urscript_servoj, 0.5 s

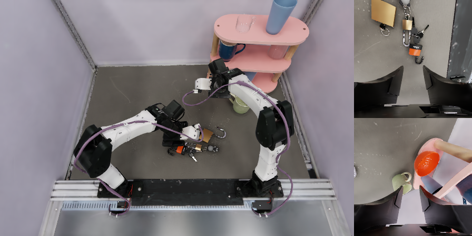R joints 24 109 94 -49 12 -66, 439 -184 149, 47 -2 -88, 88 -5 47, 49. L joints -46 91 64 -47 20 51, 199 57 93, -8 -42 -90, -98 17 0, 57. Camera -162 18 949, 49 3 -87, 0 -100 -4
servoj([0.4148, 1.9012, 1.6442, -0.8503, 0.2142, -1.1564]) # right
rq_move(119) # right
servoj([-0.8020, 1.5883, 1.1248, -0.8264, 0.3516, 0.8944]) # left
rq_move(96) # left

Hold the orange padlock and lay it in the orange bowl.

servoj([0.4208, 1.9053, 1.6753, -0.8638, 0.2382, -1.1695]) # right
rq_move(122) # right
servoj([-0.8866, 1.6875, 1.2209, -0.9179, 0.2907, 0.9897]) # left
